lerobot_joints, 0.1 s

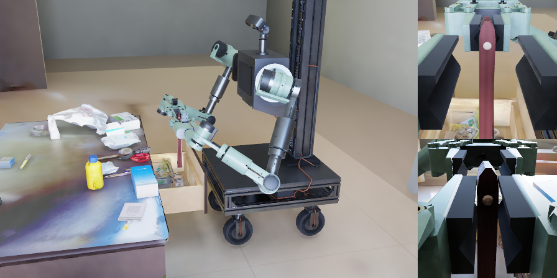R joints 123 -100 -88 -87 82 73 -62, 471 96 681, 0 100 0, 100 0 0, 11. L joints 70 71 -86 -107 -108 63 57, 469 164 683, 1 -100 -1, -100 -1 0, 32. Torso joints 186. Base. Head 0 52. Camera 732 1929 1241, -20 -92 -34, -98 22 0
{"right_j1.pos": 122.6, "right_j2.pos": -100.3, "right_j3.pos": -88.3, "right_j4.pos": -86.9, "right_j5.pos": 82.4, "right_j6.pos": 73.4, "right_j7.pos": -62.4, "right_grip.pos": 15, "left_j1.pos": 70.5, "left_j2.pos": 70.8, "left_j3.pos": -86.3, "left_j4.pos": -106.8, "left_j5.pos": -108.1, "left_j6.pos": 63.3, "left_j7.pos": 57.2, "left_grip.pos": 43, "t1.pos": 185.5, "forward.pos": 0.0, "left.pos": 0.0, "turn_left.pos": 0.0, "pan.pos": 0.0, "tilt.pos": 52.0}

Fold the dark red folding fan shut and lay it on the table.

{"right_j1.pos": 122.6, "right_j2.pos": -100.3, "right_j3.pos": -88.3, "right_j4.pos": -86.9, "right_j5.pos": 82.4, "right_j6.pos": 73.4, "right_j7.pos": -62.4, "right_grip.pos": 0, "left_j1.pos": 70.3, "left_j2.pos": 71.2, "left_j3.pos": -85.6, "left_j4.pos": -107.1, "left_j5.pos": -107.4, "left_j6.pos": 62.7, "left_j7.pos": 56.6, "left_grip.pos": 45, "t1.pos": 185.5, "forward.pos": 0.0, "left.pos": 0.0, "turn_left.pos": 0.0, "pan.pos": 0.0, "tilt.pos": 51.9}
